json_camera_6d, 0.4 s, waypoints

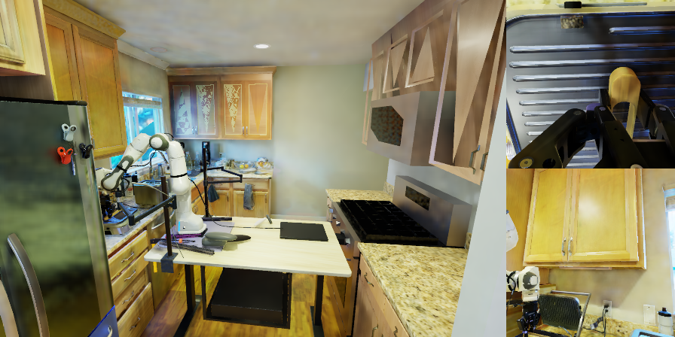R -1005 332 1650, 2 95 30, -100 1 5, 25. Camera 772, 0 -98 -20
{"arm": {"position": [-1.005, 0.332, 1.650], "rotation": [-0.046, 0.303, -0.952, -0.999, 0.007, 0.051], "gripper": 0.025}}

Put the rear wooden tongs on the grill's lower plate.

{"arm": {"position": [-1.014, 0.339, 1.642], "rotation": [-0.028, 0.289, -0.957, -1.000, -0.004, 0.028], "gripper": 0.037}}
